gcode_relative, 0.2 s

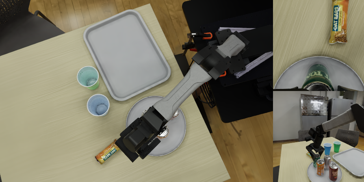R 450 253 92, 30 18 -94, 49 -87 -2, 74. Camera 490 322 1104, -6 -25 -97, -97 25 -1

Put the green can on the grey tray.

G91 G1 X-0.1 Y-0.2 Z1.0 A0.1 B-0.1 C0.0 S74.0
